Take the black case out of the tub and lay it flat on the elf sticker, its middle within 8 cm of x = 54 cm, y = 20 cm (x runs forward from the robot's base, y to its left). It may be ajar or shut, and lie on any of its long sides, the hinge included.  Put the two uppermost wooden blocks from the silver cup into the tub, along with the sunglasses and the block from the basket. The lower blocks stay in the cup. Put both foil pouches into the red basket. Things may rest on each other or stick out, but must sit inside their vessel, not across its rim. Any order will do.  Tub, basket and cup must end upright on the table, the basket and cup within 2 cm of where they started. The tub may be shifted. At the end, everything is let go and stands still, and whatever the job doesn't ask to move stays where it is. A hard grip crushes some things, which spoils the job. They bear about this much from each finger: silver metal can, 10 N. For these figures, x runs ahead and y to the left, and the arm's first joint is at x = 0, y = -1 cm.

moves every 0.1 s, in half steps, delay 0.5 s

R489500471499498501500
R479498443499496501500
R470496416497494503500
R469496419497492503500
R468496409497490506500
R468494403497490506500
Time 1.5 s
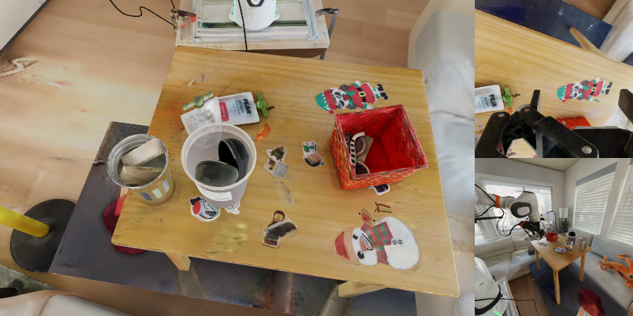C562 R529596393526595481594479527088e506530524

R466492394496490504500
R470492410496490504500
R470492407496490504500
R471492403496488504500
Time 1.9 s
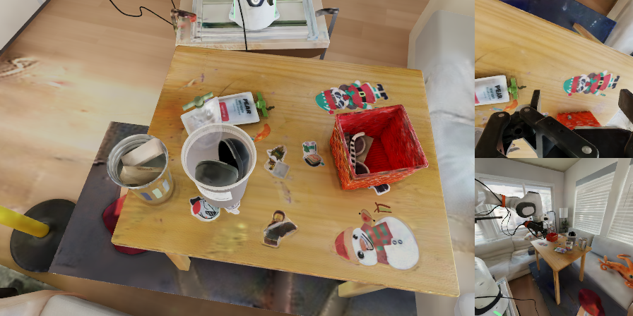C562 R525596384526595481594480528088e506528517

R469490395496488504500
R475490410496490504500
R475492407496488504500
R475490405496486504500
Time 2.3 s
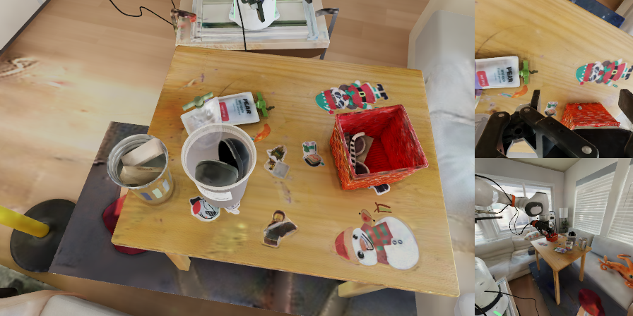C562 R521596374524595481593482531088e507526507

R471488397494486503500
R475490413496488501500
R474492412497486503500
R473490410497484503500
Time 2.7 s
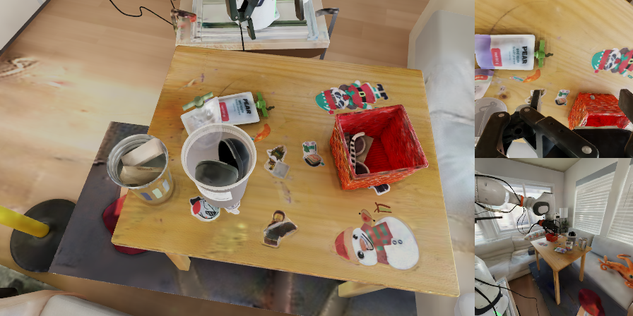C562 R516596361522595480593486535088e508526494

R468488403497482506500
R474488417498486504500
R471490414497484506500
R470490410496482504500
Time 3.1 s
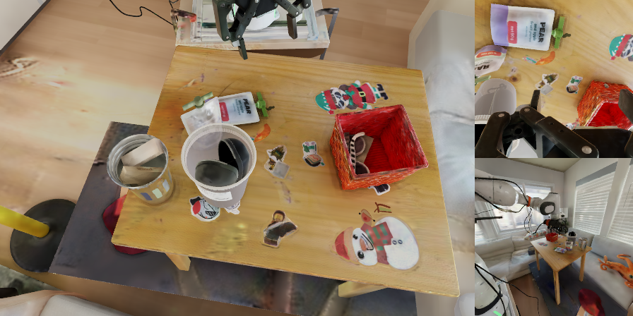C562 R512596349521595478591489539088e509527483

R464488402494480506500
R468490417496484504500
R468492414497484506500
R468490409496482507500
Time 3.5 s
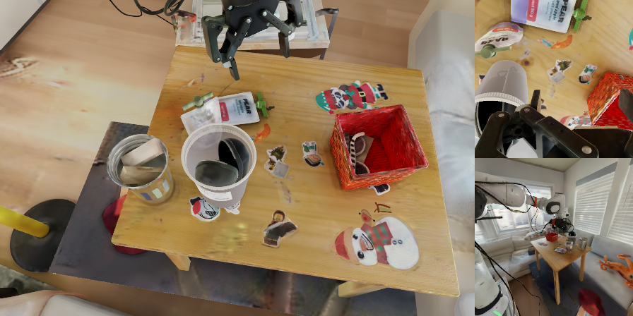C562 R508595338519596478589493545088e510530472

R467488402494480508500
R471490414494482506500
R474492420496482504500
R478492430496484504500
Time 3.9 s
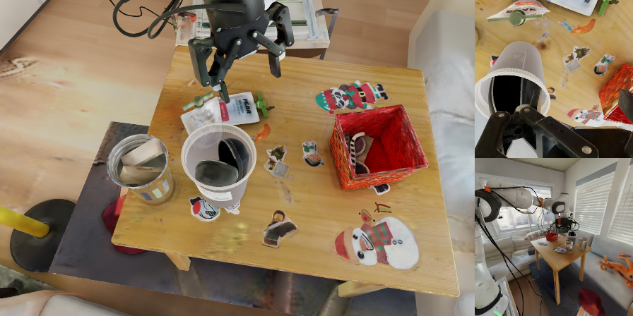C562 R504595326518596477586497551088e511535461

R480488436496486504500
R486488444497488503500
R488488453496488501500
R491488459497490500500
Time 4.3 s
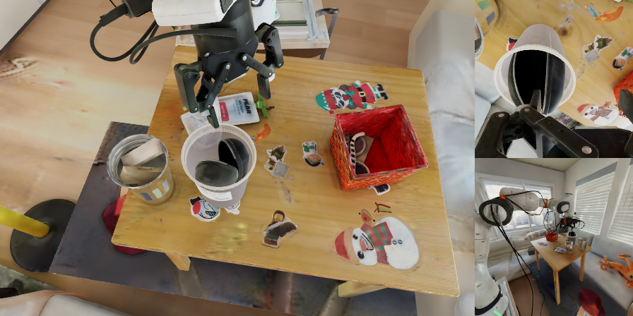C562 R499595315516596475582501557088e510541450

R492490466497490500500
R492490469497490500500
R492490472497490500500
R494490473497492500500
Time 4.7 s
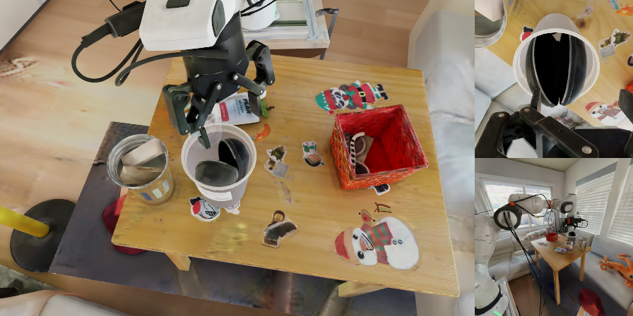C562 R497595308514596475580504560088e509548442

R495490477497492500500
R498490483497494500500
R500492489497494497500
R502490493497494497500
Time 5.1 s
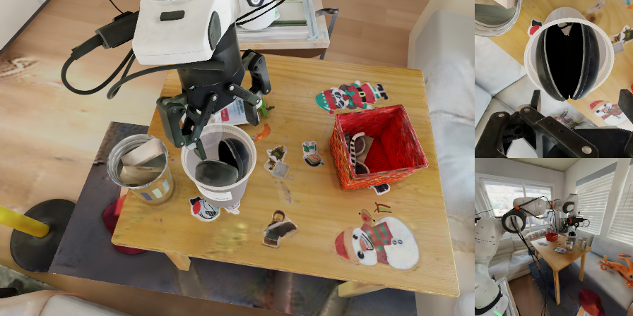C562 R495595304514596475578505562088e508553437

R502490496499494496500
R500490497
R500492497
R500496497
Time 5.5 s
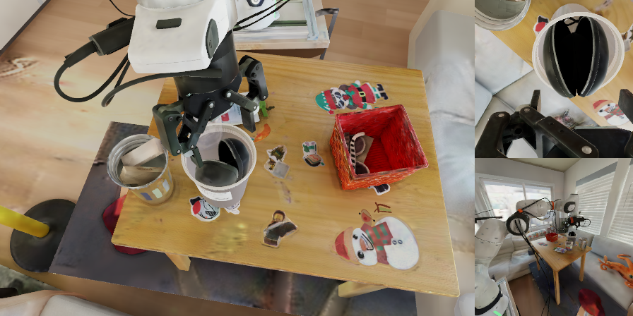C562 R495595302513596474577506563088e507556435

hold
hold
hold
hold
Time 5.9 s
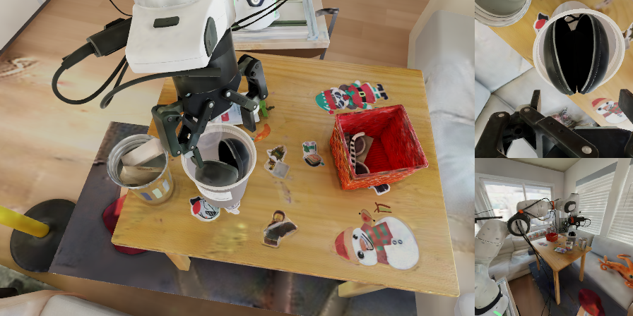C562 R495593302515595474576506565088e506557434

hold
hold
R501520501500488500500
R503540503500474497500
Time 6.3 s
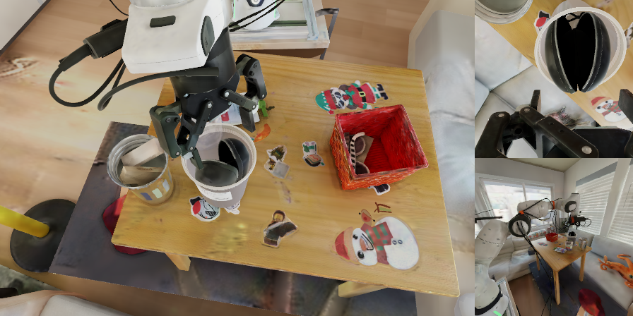C562 R495593301516595474576505565088e505558433

R503554503504476496500
R500564503510484496500
R499556501509492497500
R501542499
R501528499
R501516499
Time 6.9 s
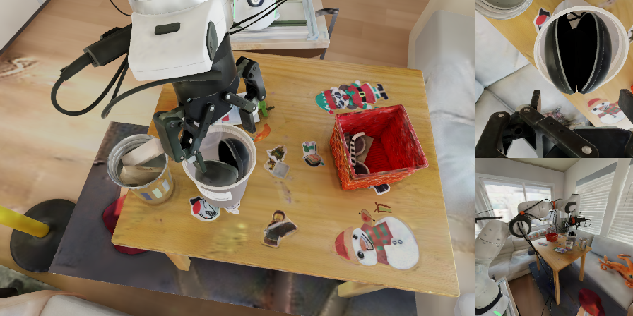C562 R495597301518595476570505572088e505559432

R501510501
R501508501
R501506501
hold
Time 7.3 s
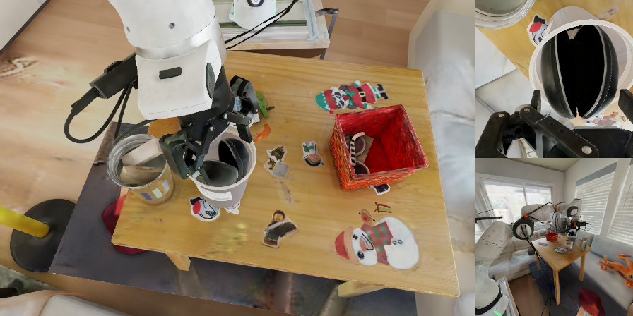C562 R495605302520596481567501574088e504562431

R501502501497502500471
R501500501497502500471
R503502506499502499473
R504504510500500500483
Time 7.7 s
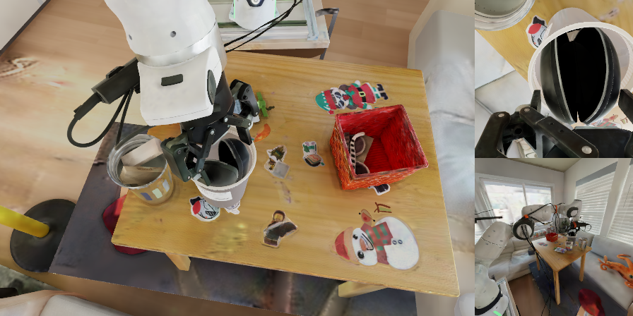C562 R495606302520596481567500574088e504562430

R504510510501500499493
R504514510
R501512507
R500510506
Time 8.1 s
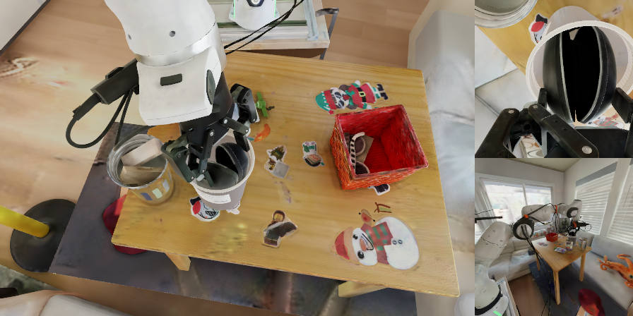C562 R495605301520596479567502574066e504562431

R500508503
R499508501
R499508501
R497508500
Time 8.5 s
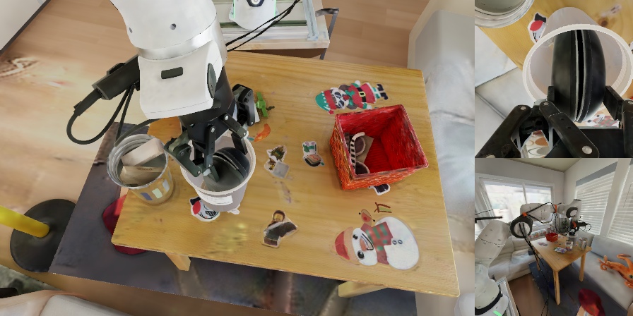C562 R495605302521595478568502574059e505559432

R497508500501500501512
R497508500501500501512
R499506499501500501510
R497494494
R497486491
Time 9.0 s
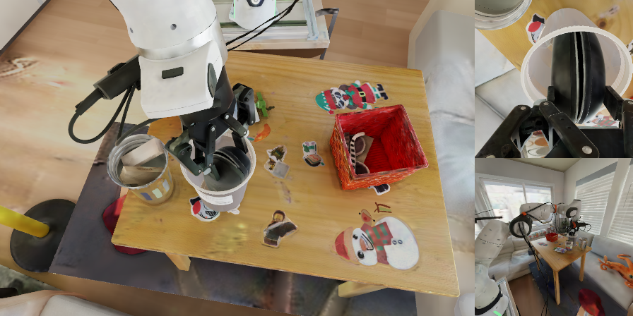C562 R495605302521595479568502574059e505559433

R497486491
R496488493
R497492494
R497498497
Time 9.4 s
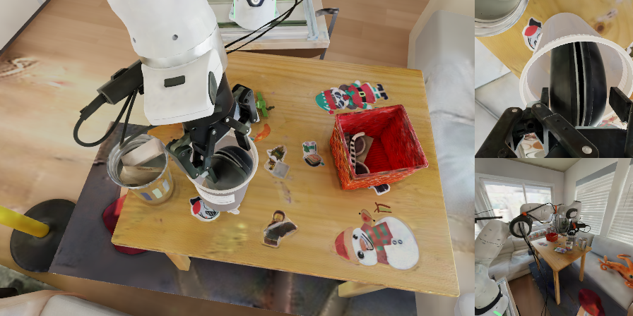C562 R496608303521596481567500574071e505559433

R497502497
R494514500
R493524501
R491534503
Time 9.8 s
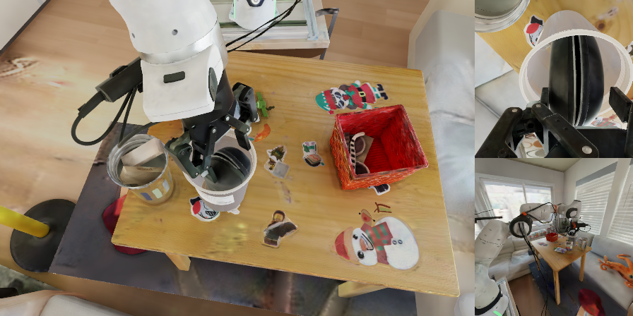C562 R496606302521596479567501574071e505559433

R490540507
R491534505
R494524508
R498512510
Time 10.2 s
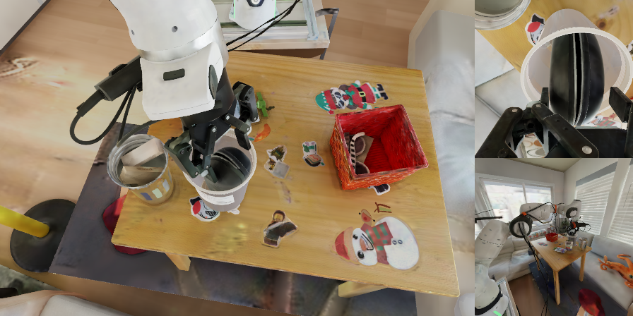C562 R496606302521596479567502574071e505559433

R500504511
R500502511500500500460
R500500511500500500460
R500500511500500500460
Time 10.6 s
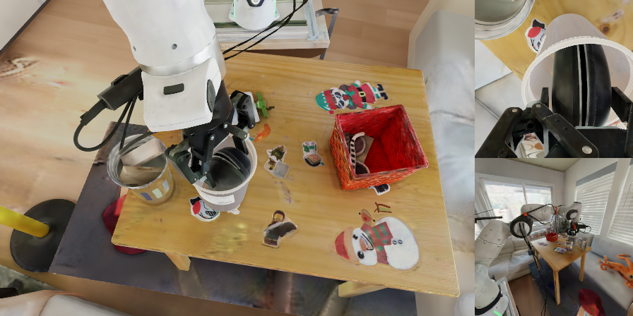C562 R495611302520596480568501574071e505559433

R500502511500500500460
R500502511500500500460
R500502511500500500460
R501502510
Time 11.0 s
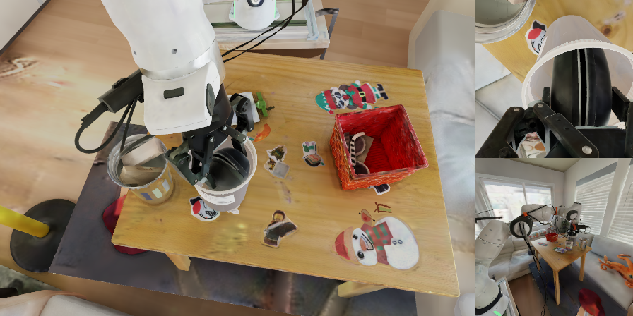C562 R494611302520596480568501574066e505559433

R500502506
hold
hold
R503478497500500503490
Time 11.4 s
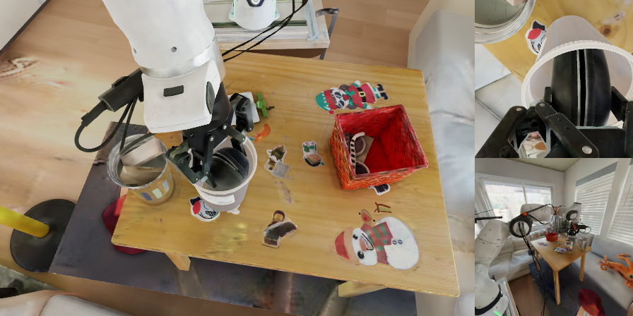C562 R494611303520596479568501574065e505558434

R504454496498500507490
R507428496497500508490
R510410496497500508490
R510396499494502506490
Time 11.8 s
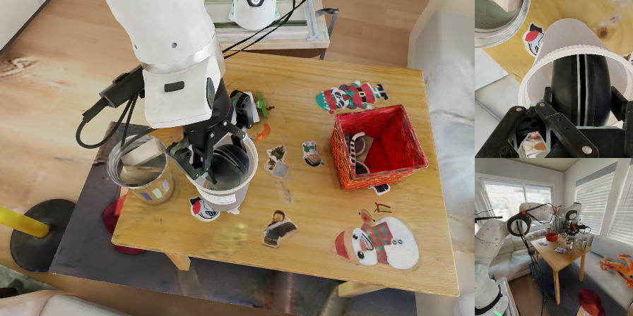C562 R494611304520596479568501574065e505556435

R508390500491504505490
R504386502487506501490
R504384504486506500490
R503382506484506498490
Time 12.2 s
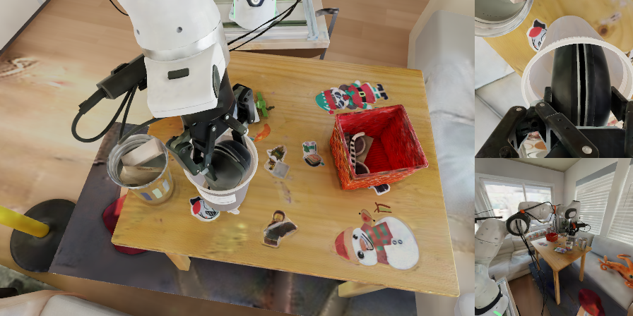C562 R495604304517596477566506575065e506555436

R503382506483506497490
R504382504482506495490
R504384502482506495490
R503418497487506495490
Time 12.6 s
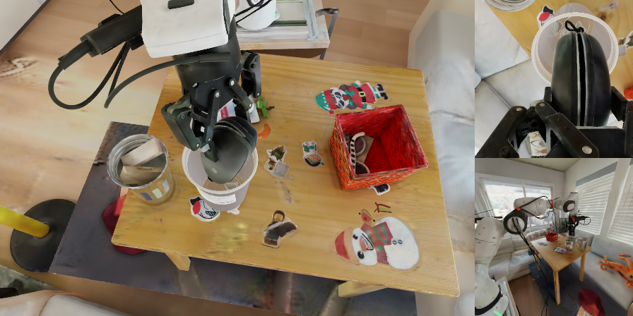C562 R496587303515594470565513575065e507552438

R504452493492506494490
R503482489497506494490
R503498486499504496490
R503500486500504494490
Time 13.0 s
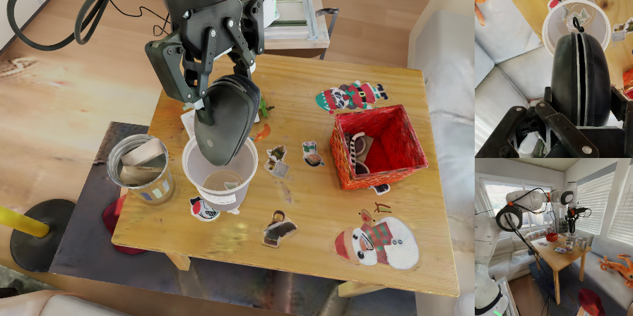C562 R496570306515591461565520573065e507548443

R503500486500504494490
R503498486499504496490
R503498486
R504496490
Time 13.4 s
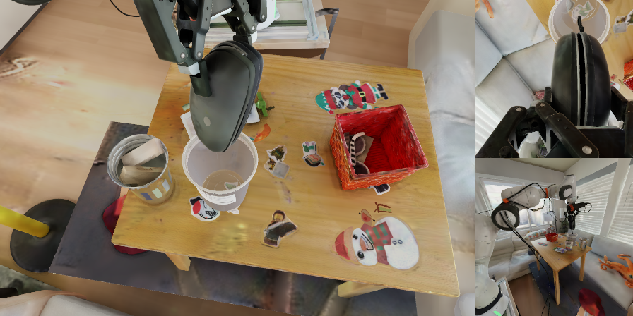C562 R496564306515590458565523572065e507546445

R503494494
R503494497
R501496501
hold
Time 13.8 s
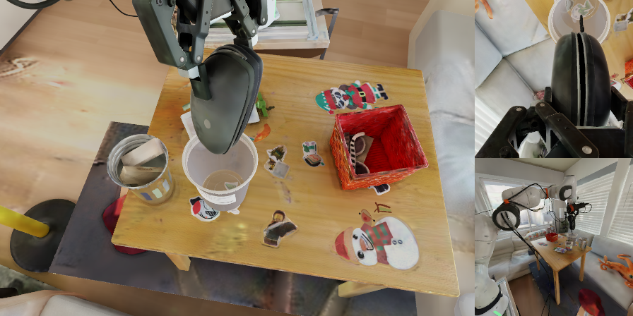C562 R496565306515590458567522571065e507546444

R501500504
R501502504
R501502504
R500502503
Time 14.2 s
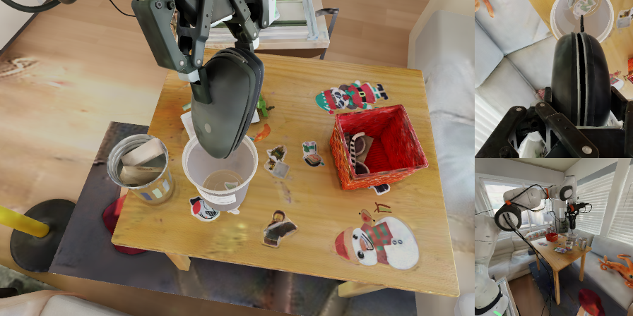C562 R496564304516589457567522570065e506547443

hold
hold
hold
hold
R522498520501490510490
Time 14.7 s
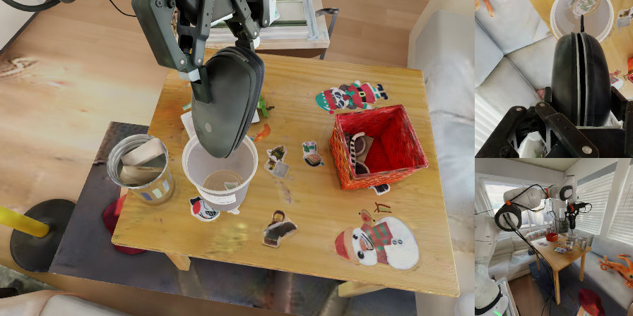C562 R496564304516589458567522571065e507547443

R547496538502480523490
R547496541502480526490
R561494558502474531490
R562494568502470534490
R545498559501474530490
R549500563501472533490
R554502568501470535490
R541504558501474530490
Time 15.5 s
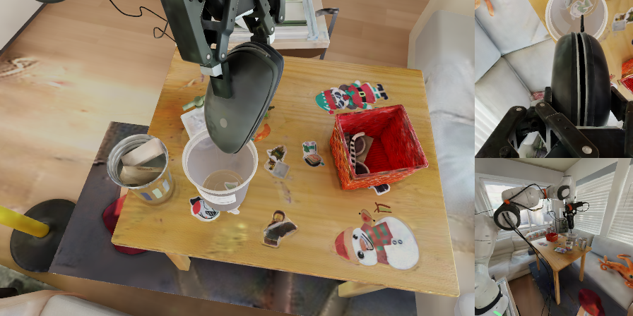C562 R503563307511591460560526576065e510545446

R551504562499472531490
R552506566501468535490
R540506556499472531490
R549512561499470531490
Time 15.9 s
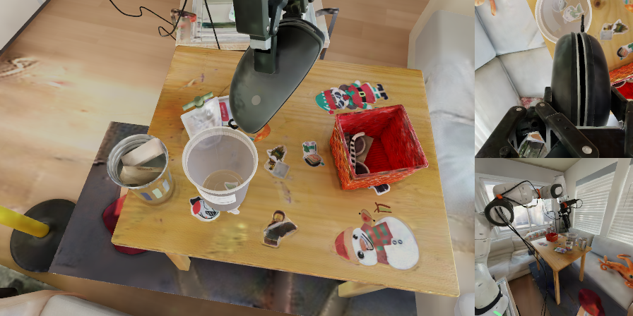C562 R512562314502593462546533582065e514540452

R552516564499468534490
R538516555498472530490
R545522559499470531490
R548528562499466534490
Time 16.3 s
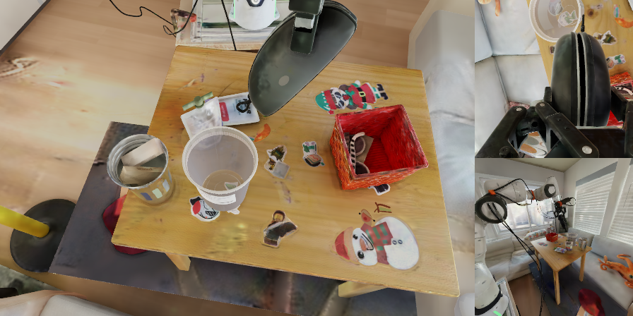C562 R521562321493593464531537588065e517536459

R538526555498470530490
R544532558499468531490
R545538562499468534490
R537536553498470530490
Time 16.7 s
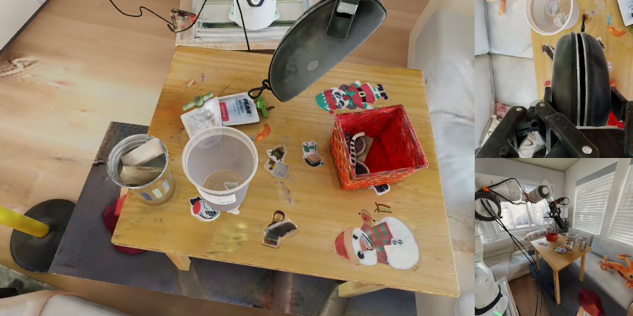C562 R529563327484592463516539591065e519532466

R541544555499468531490
R541550558499468531490
R535546555499470528490
R540552556498470530490
